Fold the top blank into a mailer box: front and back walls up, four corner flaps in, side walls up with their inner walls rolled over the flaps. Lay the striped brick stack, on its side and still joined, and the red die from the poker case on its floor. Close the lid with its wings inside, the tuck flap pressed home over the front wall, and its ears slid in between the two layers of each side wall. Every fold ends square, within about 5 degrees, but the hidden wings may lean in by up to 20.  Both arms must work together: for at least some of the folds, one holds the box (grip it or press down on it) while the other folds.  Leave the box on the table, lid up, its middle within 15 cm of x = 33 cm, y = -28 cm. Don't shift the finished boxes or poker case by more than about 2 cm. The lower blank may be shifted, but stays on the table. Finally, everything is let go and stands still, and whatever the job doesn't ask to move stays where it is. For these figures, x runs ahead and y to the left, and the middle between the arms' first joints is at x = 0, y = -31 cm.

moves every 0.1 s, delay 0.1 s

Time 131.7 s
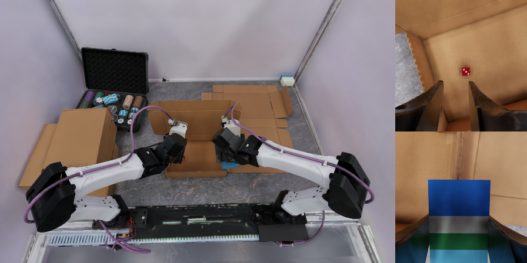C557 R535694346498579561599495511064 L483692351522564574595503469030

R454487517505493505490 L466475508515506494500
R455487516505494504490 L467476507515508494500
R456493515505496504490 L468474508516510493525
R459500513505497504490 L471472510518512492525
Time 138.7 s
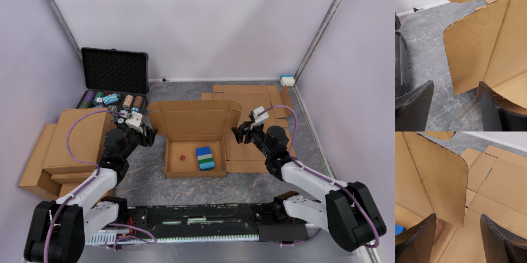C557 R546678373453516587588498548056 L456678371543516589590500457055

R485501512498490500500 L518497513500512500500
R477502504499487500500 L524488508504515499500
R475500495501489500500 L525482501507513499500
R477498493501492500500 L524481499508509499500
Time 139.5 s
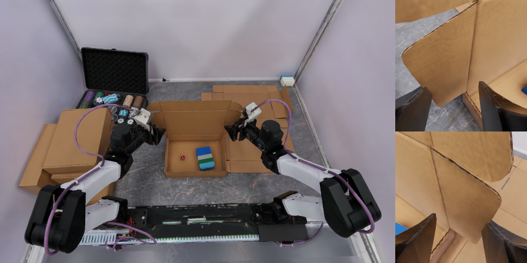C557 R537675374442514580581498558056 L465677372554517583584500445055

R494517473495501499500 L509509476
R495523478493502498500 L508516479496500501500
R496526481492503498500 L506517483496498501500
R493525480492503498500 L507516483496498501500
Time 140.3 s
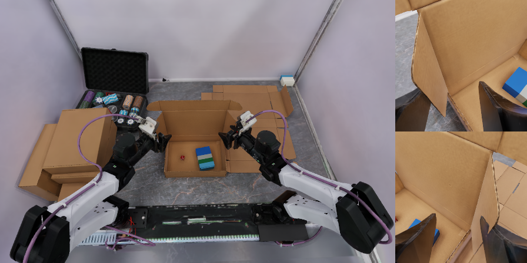C557 R530673365441511580580496560056 L471674363556514582582503444055

R496521488493502499500 L506513490497499501500
R496521488493502499500 L505512491497499501500
R499521490493502498500 L503512492497499500500
R501521492493502498500 L500511494497499500500
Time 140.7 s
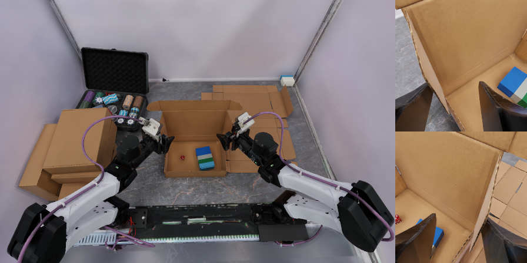C557 R528673363441511580580497559056 L474675362556514582583502444055

R503521493494502498500 L498511495
R503521493494502498500 L498511495
R502521492494501498500 L499511495
R502521492494501498500 L499511495
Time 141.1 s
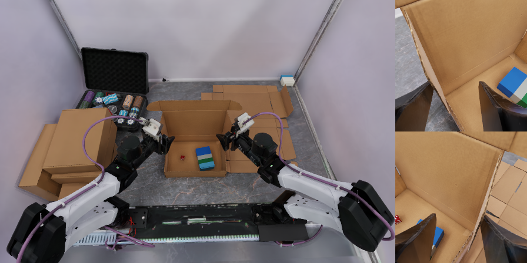C557 R528673363442512581581497558056 L474675361555515582583502444055

R502519493494501499500 L499509495
R502514496495501499500 L500504497
R502507498
R501503499
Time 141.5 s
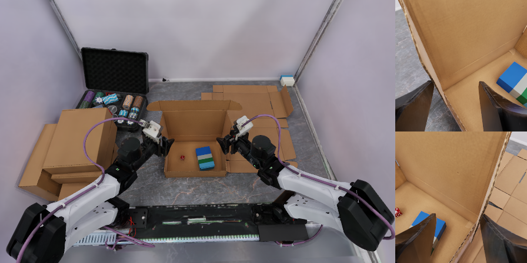C557 R529678361443516581582498558056 L474677360555517582583501444055

hold
hold
hold
hold
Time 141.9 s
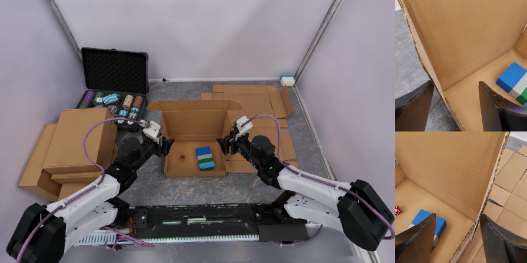C557 R529679361443517581582499558056 L474677360555516582583501444055

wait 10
R493499499 L506500499
R487499498 L512500499
R488499499 L511500499
R493497502 L505497502
R498492506502503501500 L499491505503498498500
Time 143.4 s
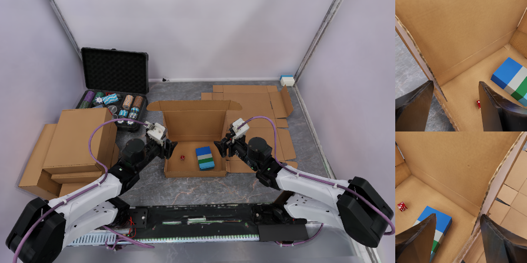C557 R526681359442519579580498560056 L477680358556520580582501443055

R499490506503503502500 L499489505503498498500
R514480502502501502500 L484479502503500498500
R529470499502500502500 L468469499503501498500
R539461498502498502500 L458460499502502498500
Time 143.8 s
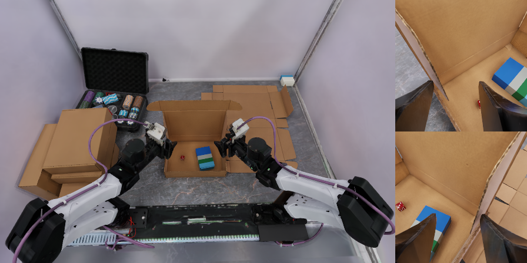C557 R528679359443519580581498558056 L475679359555519582583501444055

R541460499501496501500 L461459498501506500500
R533466503497492497500 L472462501498511502500
R527470506494490495500 L476466504495513503500
R518471510494488496500 L485468508495514503500
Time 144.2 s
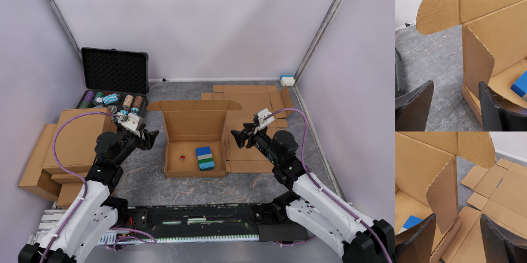C557 R543663362446511584584499554056 L458663362551511586586502449055

R510472512495487497500 L493467511496514502500
R499473520495487497500 L504466519497514501500
R494471528496488498500 L508463527498513501500
R493476521498491498500 L507471520499509501500
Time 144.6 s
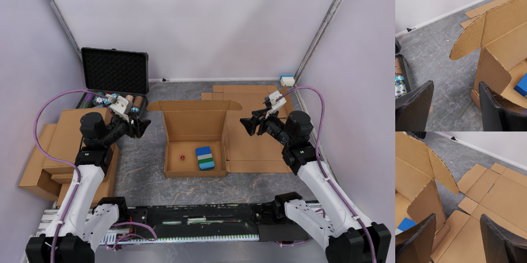C557 R548654369442516580581500559056 L454654368557516581582500442055

R496486510500494499500 L504481510500506501500
R498492499501496499500 L501492497500504501500
R499494498501497499500 L501491495501504500500
R500494498501497499500 L500490496502503500500
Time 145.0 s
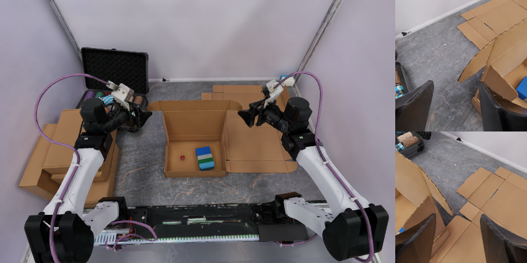C557 R547651374438518577578502563056 L455651374560519578579498439055

R501493499 L500489496503503500500
R501493499 L500489497503502501500
R501493500 L501491498502502501500
R500497500 L500495499
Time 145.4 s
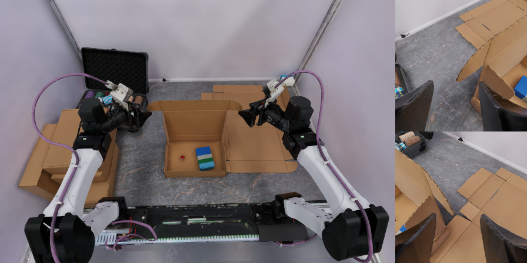C557 R547650373437518575577501564056 L455650373561518577578499438055

hold
L499504500
L500503501
L500503501
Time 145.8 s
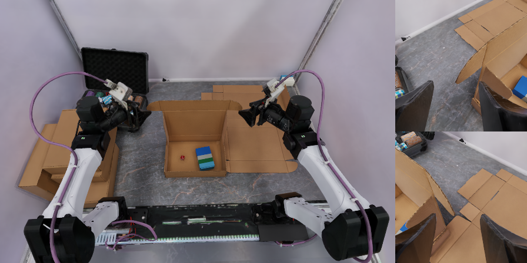C557 R547650373436518575576500565056 L455648372562517576577500437055

L500502501
L500502501
L500502501
L500502501
L500502501
L500502501
L500502501
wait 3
R491499507500496500500 L509500505500504500500
R482498513500491500500 L519499510500509500500
R473498512500486500500 L527498509501514500500
R468498506501482500500 L533491505504518500500
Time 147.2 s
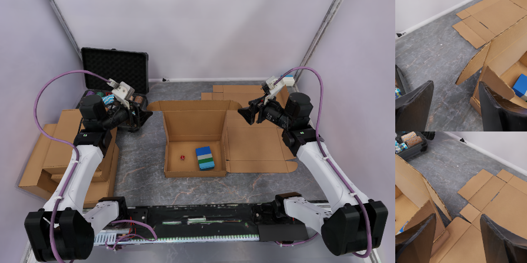C557 R545650376435519573575501566056 L457652374564521574576497435055

R469496496503483500500 L529484498507517499500
R472493492504485500500 L525482495507514499500
R479494491504489500500 L517483493507510499500
R485495491504493500500 L513485492506507499500
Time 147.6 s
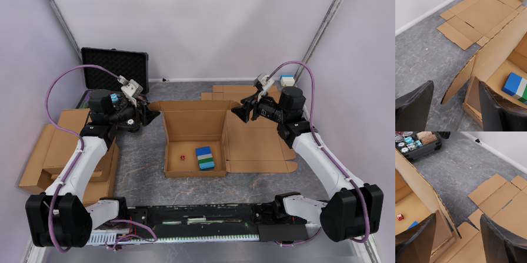C557 R539650377426520565566502575056 L464652375573521565568496426055

R489497489503495500500 L508487489506505500500
R492498485503496500500 L507487485506505500500
R492498482502500500500 L506487482505501500500
R493501480502503500500 L507491480504498500500
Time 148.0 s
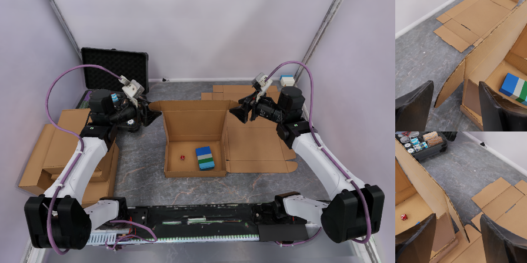C557 R537649375425519563564501577056 L465651374574520564566497425055

R493508481499509500500 L507499481501492500500
R495514486497515500500 L504507484498486499500
R497516492495521500500 L502511491496480499500
R500516497495525500500 L499511496496475499500
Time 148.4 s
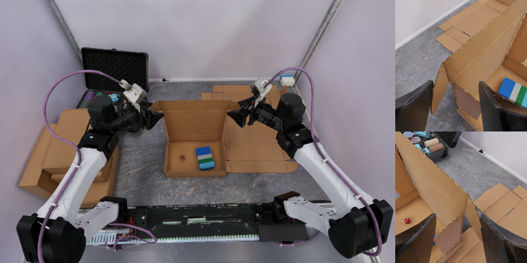C557 R534645369427514567567497574056 L469646368571515569569503428055

R503517501495528501500 L497510500496473499500
R507518503494530501500 L494511503496470499500
R509518504495531501500 L490510505496469499500
R510515505496532501500 L489510506497468499500
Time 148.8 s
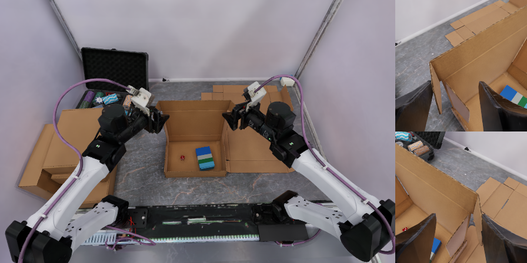C557 R531645367440515578579497561056 L472646366559515579580503440055

R511515506496533501500 L486510507497467499500
R512515508497534500500 L485509507498466499500
R513511508498534501500 L484508508498466499500
R514503507500533502500 L483504508500466498500
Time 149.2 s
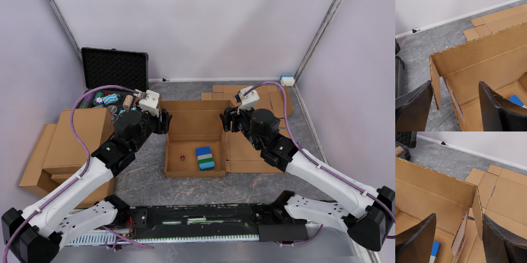C557 R530650368464519591593497537056 L473648366535518592593503464055

R514495506502533503500 L483497507502466497500
R514493504502532504500 L484491506504467496500
R512496502502524503500 L486484505505475495500
R512500500501517502500 L487482504505482494500
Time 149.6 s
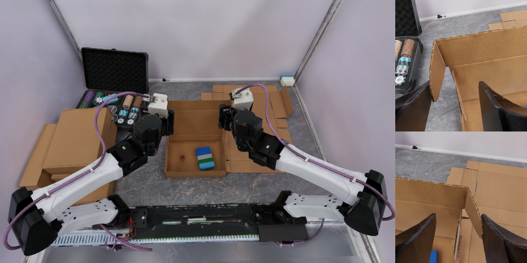C557 R531649370486518597599497515056 L472653367512522597599506486055

R511503498500510501500 L488483503505489494500
R506503497500506501500 L493486502504493495500
R503504497499504500500 L497488501503496496500
R502504497 L499489501503497496500
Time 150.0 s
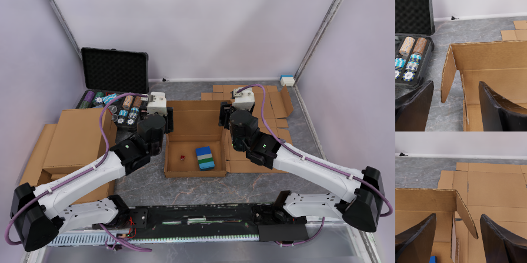C557 R534648370498516599600498502056 L469651368500519598600505499055

R500504497 L500490501503498496500
R500503498 L501493500502499497500
R499502499 L501496500
L501497500
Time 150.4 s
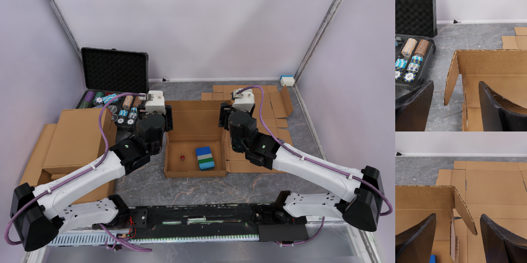C557 R534649369500517599600498500056 L468649368498517598600502502055

L501498500
hold
hold
hold
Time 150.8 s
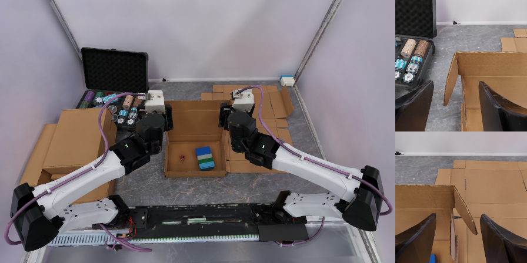C557 R534649369501517598600498500056 L468648368498517599600501502055

hold
R497501500500499500494 L502501500500501500494
R494502500500499500494 L502503500499501500494
R494502500500499500488 L502503500499501500488
R496501501500500500488 L502503500499501500488
R499499501500501501488 L502503500499501501488
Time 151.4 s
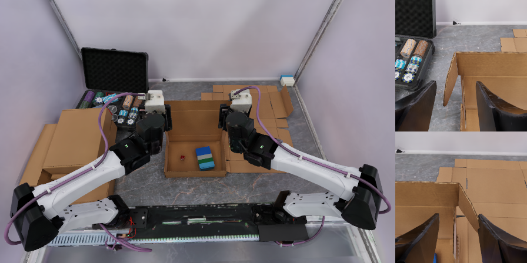C557 R533650369500518598600497501045 L468648368498517599600501502045

R500497501501501502489 L502503500499501501489
R501498501501501501492 L502503500499501501492
R501500500500500501488 L502503500499501501488
R501500500500500501488 L502503500499501501488
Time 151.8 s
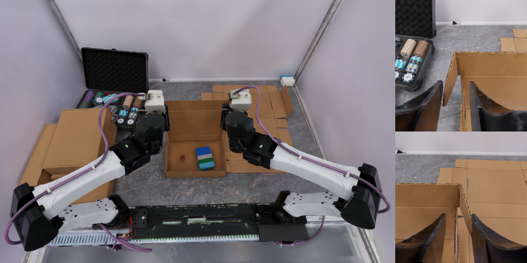C557 R533650369500518598600498500030 L469648368498517599600501502030

R501500500500500501488 L502503500499501501488
R501500500500500500488 L501502500499501501488
R501500500500500500490 L501502500499500500490
R501500500500500500492 L501501500499500500492
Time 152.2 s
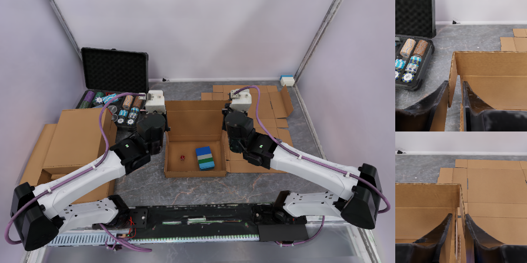C557 R533650369500518598600498500013 L469649368498517599600501502013

R501500500500500500494 L500502500499500501494
R501500500500500500495 L500502499499500501495
L499503499
L499503499
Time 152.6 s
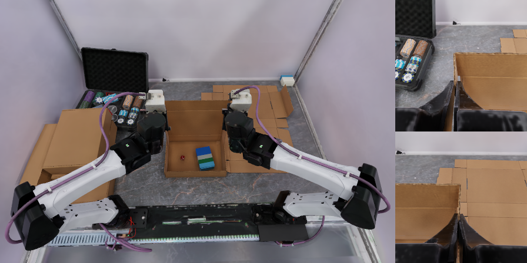C557 R533650369501518598600498500002 L469648369497517599600501503001

L500503499
L500503499
R499500500500499500530 L500503499499501501530
R499500500500499500530 L500503499499501501530
R499500500500499500524 L500502499500500501524
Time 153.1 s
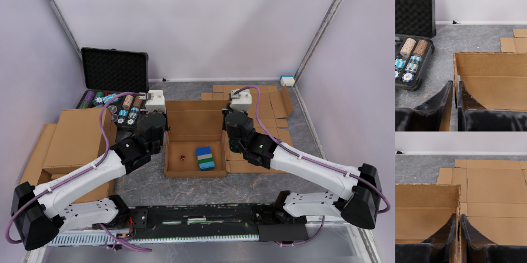C557 R533650369500518598600498500017 L469649368498518598600501502017

hold
hold
L498499501
L497499501
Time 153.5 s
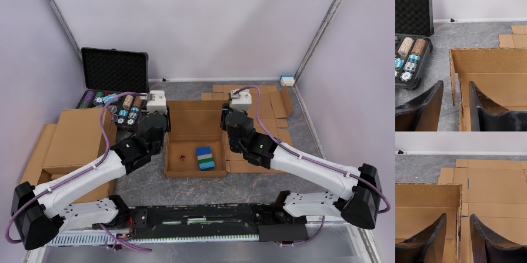C557 R532650369500518598600499501030 L470649368499518598600502501030

L497499501
L497499501
L497499501
L498500501
L498501501
L498502500
